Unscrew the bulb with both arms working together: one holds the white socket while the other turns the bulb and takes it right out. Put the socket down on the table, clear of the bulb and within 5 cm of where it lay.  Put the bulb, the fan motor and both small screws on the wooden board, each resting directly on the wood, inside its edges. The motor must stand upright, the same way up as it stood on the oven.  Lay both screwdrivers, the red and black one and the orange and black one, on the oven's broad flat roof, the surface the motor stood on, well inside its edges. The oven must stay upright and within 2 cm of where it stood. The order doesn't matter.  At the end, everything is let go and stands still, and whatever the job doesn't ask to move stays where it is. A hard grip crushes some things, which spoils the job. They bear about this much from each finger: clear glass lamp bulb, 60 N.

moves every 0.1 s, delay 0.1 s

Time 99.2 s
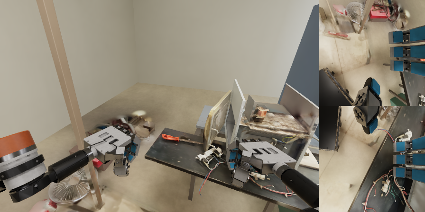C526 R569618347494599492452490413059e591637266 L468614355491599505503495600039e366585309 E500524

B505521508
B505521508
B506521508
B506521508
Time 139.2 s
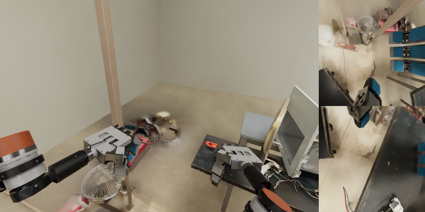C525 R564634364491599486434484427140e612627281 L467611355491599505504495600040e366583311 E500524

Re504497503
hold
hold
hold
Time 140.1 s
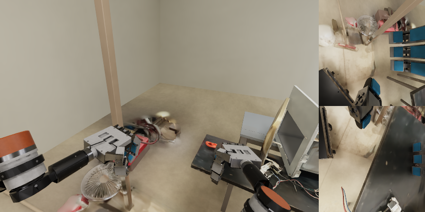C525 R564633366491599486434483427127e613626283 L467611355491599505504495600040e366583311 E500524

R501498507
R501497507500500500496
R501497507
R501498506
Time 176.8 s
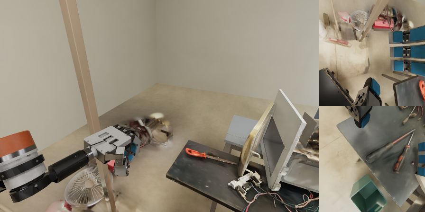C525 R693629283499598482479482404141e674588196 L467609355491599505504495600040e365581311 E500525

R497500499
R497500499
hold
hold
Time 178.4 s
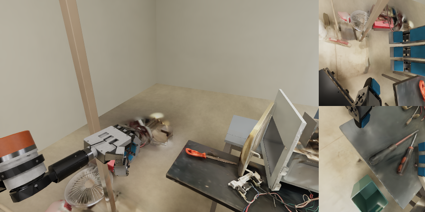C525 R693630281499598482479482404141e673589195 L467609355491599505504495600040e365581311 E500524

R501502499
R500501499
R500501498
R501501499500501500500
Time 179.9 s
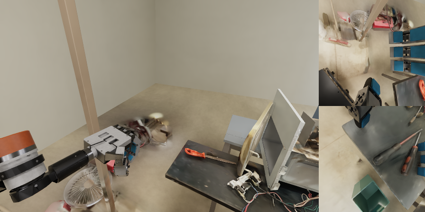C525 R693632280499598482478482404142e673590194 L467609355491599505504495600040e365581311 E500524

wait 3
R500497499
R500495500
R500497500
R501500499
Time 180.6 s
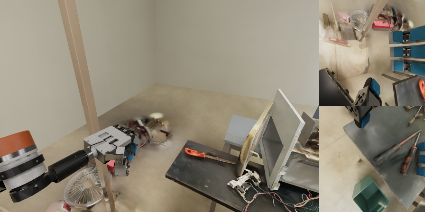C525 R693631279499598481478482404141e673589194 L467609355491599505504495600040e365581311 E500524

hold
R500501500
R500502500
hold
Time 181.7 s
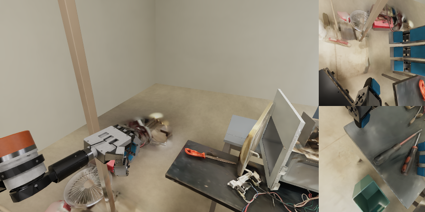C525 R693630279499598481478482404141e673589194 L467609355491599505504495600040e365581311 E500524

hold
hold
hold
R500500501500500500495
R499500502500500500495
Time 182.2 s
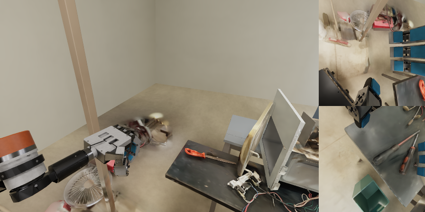C525 R694629279499598481478482404138e673588194 L467609355491599505504495600040e365581311 E500524

R499499502500500500496
R499499503500500500495
R499499503
R499499502
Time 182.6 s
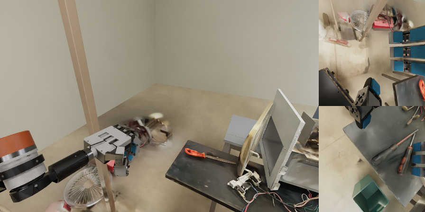C525 R693629280499598481478482404127e673588194 L467609355491599505504495600040e365581311 E500524

R499499502
hold
R500500502
R500500502
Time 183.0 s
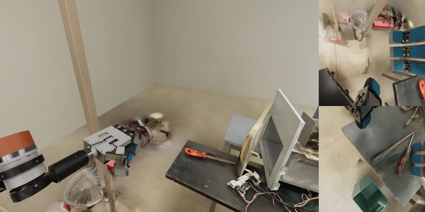C525 R693629281499598481478482404127e673588194 L467609355491599505504495600040e365581311 E500524

R499499502
R499499503
R499500502
hold
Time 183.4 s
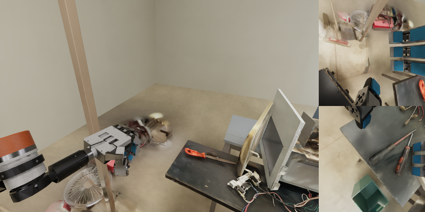C525 R693629282499598481478482404127e674588194 L467609355491599505504495600040e365581311 E500524

hold
R500501500
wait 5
R499501501
R498502501500502500500
R498502500
R498502500500502500500
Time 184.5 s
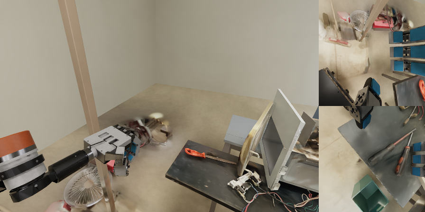C525 R692630282499598482477482404127e673589194 L467609355491599505504495600040e365581311 E500524

R497502501
R497502500500502500500
R498501501500502500495
R499500502500501500495
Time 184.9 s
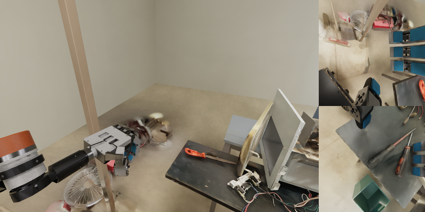C525 R691630283498598482474482405127e672590192 L467609355491599505504495600040e365581311 E500524

R499499504500500500495
R498499505500500500495
R498498506500500500495
R498498507
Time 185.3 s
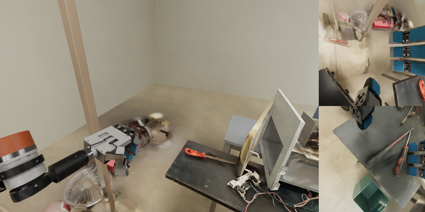C525 R690630284498598482473482405113e672590193 L467609355491599505504495600040e365581311 E500524

R500500500
R500500500
hold
hold
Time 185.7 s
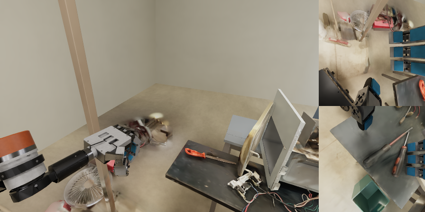C525 R690630285498598482473482405109e672590193 L467609355491599505504495600040e365581311 E500524

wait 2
R500495500
R500491500501501500500
R500494503501501500496
R499498504
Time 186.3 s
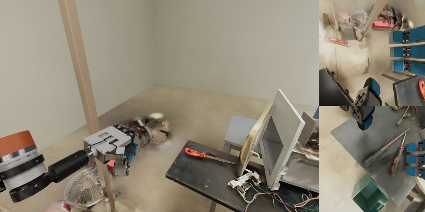C525 R690628286498598482473483405108e672590193 L467609355491599505504495600040e365581311 E500524

R498498504
R499499503
R500500503
R499499504
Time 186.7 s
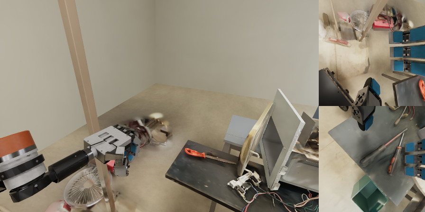C525 R690627287498598483473483405103e672590193 L467609355491599505504495600040e365581311 E500524

R499499504
R499500503
R499500502
R499499502
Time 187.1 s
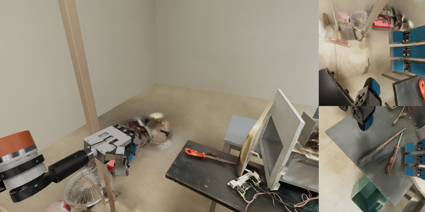C525 R689627289498598483473483405103e673590194 L467609355491599505504495600040e365581311 E500524

R500499502
R500500502500500500495
R500500502500500500495
R499500502
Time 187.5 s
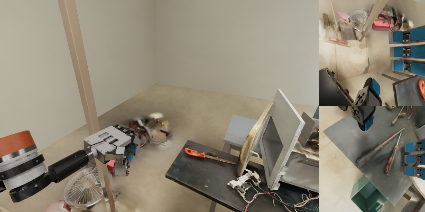C525 R689627290498598483473483405099e673590195 L467609355491599505504495600040e365581311 E500524

R499500502
R499499502
R500499503
R500500503
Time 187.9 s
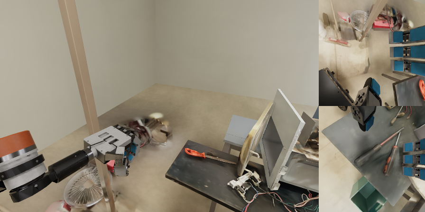C525 R689627290498598483473483405097e673590195 L467609355491599505504495600040e365581311 E500524

R499500502
R499499501
R500500501
hold
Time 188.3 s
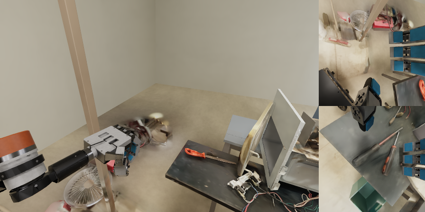C525 R689627291498598483473483405097e673590195 L467609355491599505504495600040e365581311 E500524

hold
hold
R499500500500501500500
R498501500500502500500
R498501499500502500500
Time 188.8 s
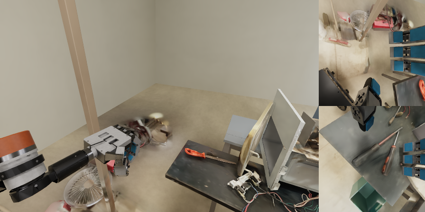C525 R689627292498598483472483406097e673590195 L467609355491599505504495600040e365581311 E500524

R498501499500503500500
R498501500500503500500
R498501500500502500500
R499501500
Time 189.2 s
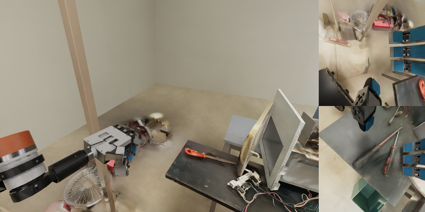C525 R688628291497598483469483407097e672591193 L467609355491599505504495600040e365581311 E500524

R499502500
R500502500
R500502500
R500502500
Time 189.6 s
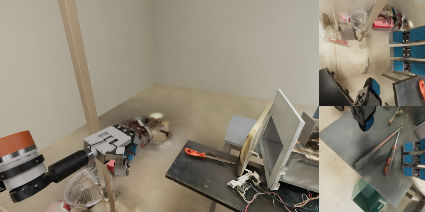C525 R688628291497598483468483407097e671591193 L467609355491599505504495600040e365581311 E500524

R500502500
hold
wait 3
R500500500500501500495
R500501501500501500495
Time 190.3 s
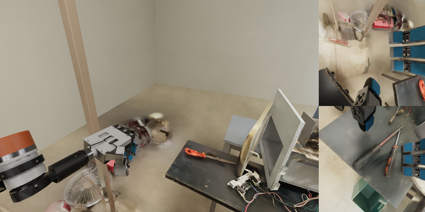C525 R688629291497598483468483407097e671592193 L467609355491599505504495600040e365581311 E500524

R499501503500500500495
R498500505
R498500506
R499501506
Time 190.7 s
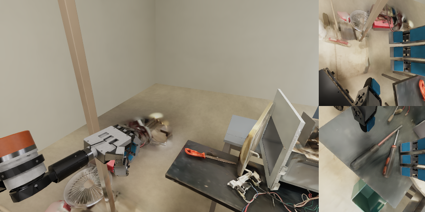C525 R687629293497599483468483407086e671592193 L467609355491599505504495600040e365581311 E500524

R499501506500500500495
R498501505500500500495
R499501507500501500495
R499499506
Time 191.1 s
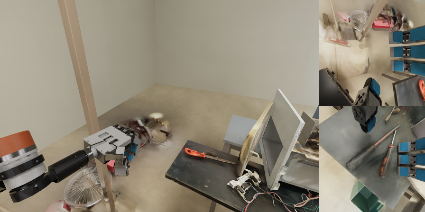C525 R687629295497599483468483407079e672592195 L467609355491599505504495600040e365581311 E500524

R499500503
R499500503500500500495
R499500504500500500495
R499501503
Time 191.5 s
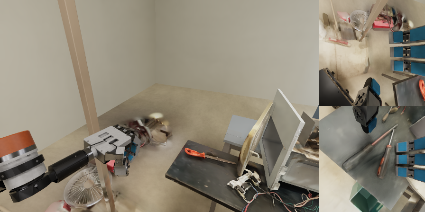C525 R686629297497598483468483407068e672593196 L467609355491599505504495600040e365581311 E500524

R499501503500500500496
R499500503
R499500503
R500501503
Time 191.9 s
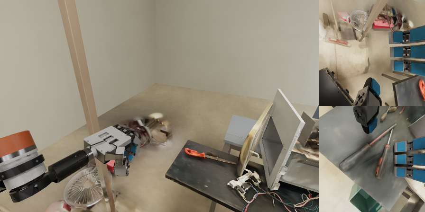C525 R686630298497598483468483407063e673593197 L467609355491599505504495600040e365581311 E500524

R500501502500500500496
R499500502
R499500502
R500501502
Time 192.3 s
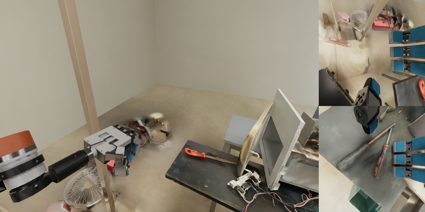C525 R686630299497598483468483407058e673593197 L467609355491599505504495600040e365581311 E500524

R500501502
R499501502
R499501502
R499501502
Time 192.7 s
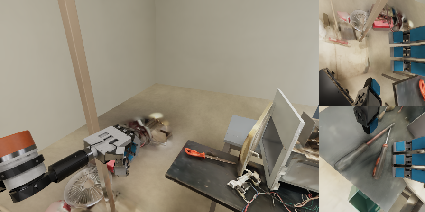C525 R686630300497598483468483407056e673593198 L467609355491599505504495600040e365581311 E500524

R500501502
R500501502
R499500502
hold
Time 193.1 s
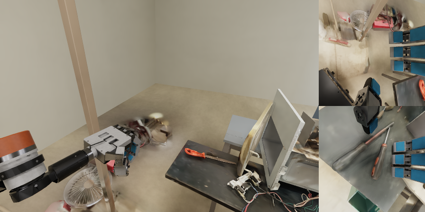C525 R685631301497599483468483407054e673593198 L467609355491599505504495600040e365581311 E500524

hold
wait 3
R501499497500500500511
R502498495500500500511
R502497493500501500519
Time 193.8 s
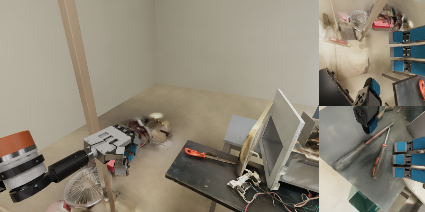C525 R686630300497599483468483407059e673593198 L467609355491599505504495600040e365581311 E500524

R502497492500501500516
R502497492500500500508
R502497493500500500518
R502497494500500500517
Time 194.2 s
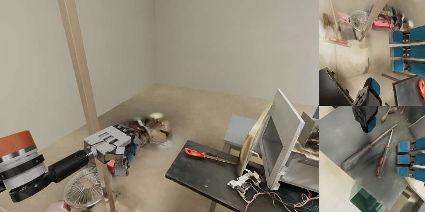C525 R686629297497599483468483407079e673592196 L467609355491599505504495600040e365581311 E500524

R501497494500500500508
R501498495
R502498496
R502498496
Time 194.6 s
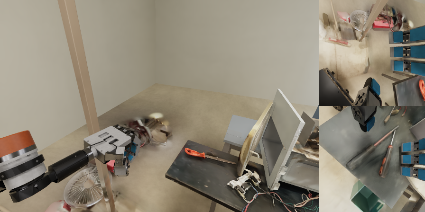C525 R687628295497598483468483407090e672592194 L467609355491599505504495600040e365581311 E500524

R500500500
R500500500
hold
hold
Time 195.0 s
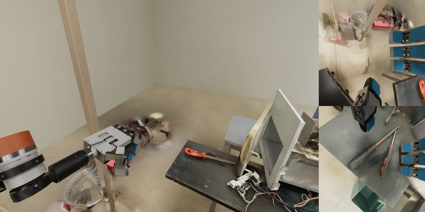C525 R687628294497598483468483407090e672591194 L467609355491599505504495600040e365581311 E500524

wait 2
R499498500
R497496501
R495497501500499500507
R493499501500499500507
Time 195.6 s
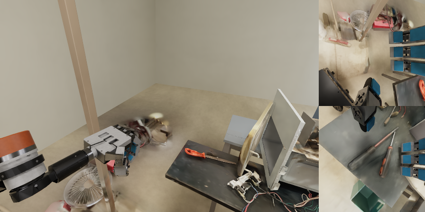C525 R686627294497599483468483407091e672591194 L467609355491599505504495600040e365581311 E500524

R492500501500499500508
R492501501500499500506
R493501501500499500506
R494501501500499500505
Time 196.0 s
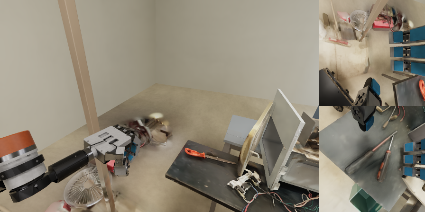C525 R683627295497599483469483406099e671592193 L467609355491599505504495600040e365581311 E500524

R496503501
R499506500
R500506500
R500506500
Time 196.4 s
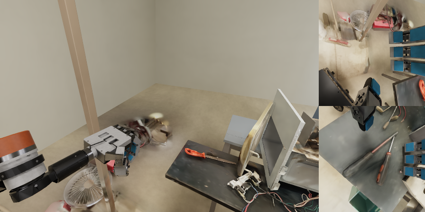C525 R682629295497599483470483406102e671592193 L467609355491599505504495600040e365581311 E500524

R501503497
R501501495
R502500494
R502500493
